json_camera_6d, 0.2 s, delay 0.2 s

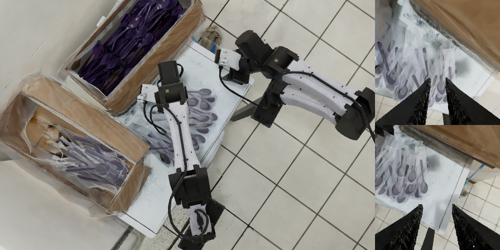R 133 -188 1014, -53 1 85, 17 -98 12, 56. L -72 -87 1021, -18 -2 98, 15 -99 1, 29. Camera 1138, 0 -5 -100
{"right": {"position": [0.133, -0.188, 1.014], "rotation": [-0.830, -0.203, -0.519, 0.166, -0.979, 0.119], "gripper": 0.056}, "left": {"position": [-0.072, -0.087, 1.021], "rotation": [-0.972, -0.151, -0.183, 0.151, -0.988, 0.011], "gripper": 0.029}}

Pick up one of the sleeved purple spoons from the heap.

{"right": {"position": [0.133, -0.185, 1.014], "rotation": [-0.828, -0.199, -0.524, 0.156, -0.980, 0.126], "gripper": 0.056}, "left": {"position": [-0.041, -0.133, 1.085], "rotation": [-0.994, -0.041, -0.105, 0.036, -0.998, 0.053], "gripper": 0.021}}
